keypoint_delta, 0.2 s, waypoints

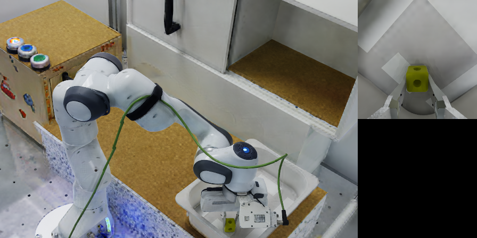R 224 1246 942, 0 100 0, 100 0 6, 33. Camera 1279, 3 65 76, 100 -5 0

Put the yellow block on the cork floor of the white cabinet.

R499492499532500503467500499
